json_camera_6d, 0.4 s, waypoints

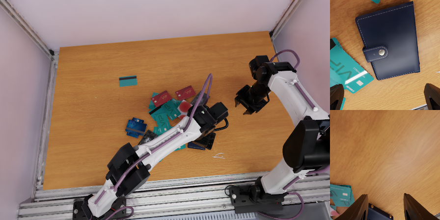R 313 -6 818, -12 45 88, 65 71 -28, 37. L 117 112 798, 5 35 94, 92 35 -18, 89. Camera 864, -2 -34 -94
{"right": {"position": [0.313, -0.006, 0.818], "rotation": [0.752, -0.541, 0.377, 0.649, 0.709, -0.277], "gripper": 0.037}, "left": {"position": [0.117, 0.112, 0.798], "rotation": [0.392, -0.868, 0.303, 0.918, 0.352, -0.181], "gripper": 0.089}}

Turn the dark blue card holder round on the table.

{"right": {"position": [0.313, -0.006, 0.818], "rotation": [0.752, -0.541, 0.377, 0.649, 0.708, -0.277], "gripper": 0.037}, "left": {"position": [0.139, 0.123, 0.805], "rotation": [0.149, -0.929, 0.338, 0.988, 0.129, -0.080], "gripper": 0.089}}
